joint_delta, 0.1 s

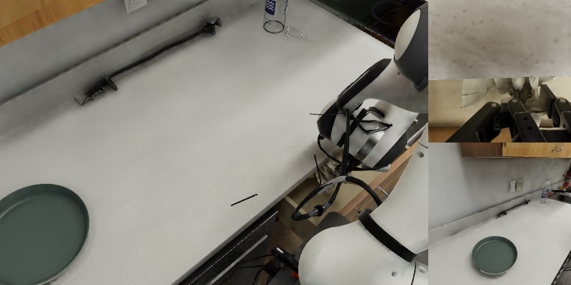R joints -77 41 13 -130 18 174 103, 246 -453 109, 19 1 -98, -14 -99 -4, 29. Camera 41 302 1113, 42 -46 -78, -74 -67 0

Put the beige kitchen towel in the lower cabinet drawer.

R441517549482498553460471
